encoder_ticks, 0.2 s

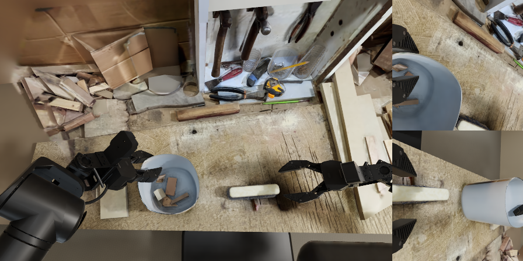R joints -7 -77 24 -142 -44 26 44, 269 -66 128, -7 78 -62, 100 9 0, 68. L joints 124 60 125 -136 67 35 -43, 309 339 187, 29 -43 -86, -82 -58 1, 37. Camera 159 202 864, 36 1 -93, 2 -100 -1
1965,1167,2322,436,1548,2340,2554,68,3456,2728,3466,502,2815,2451,1560,37

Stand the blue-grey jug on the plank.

1965,1167,2322,436,1548,2340,2554,70,3429,2667,3499,518,2818,2440,1471,42
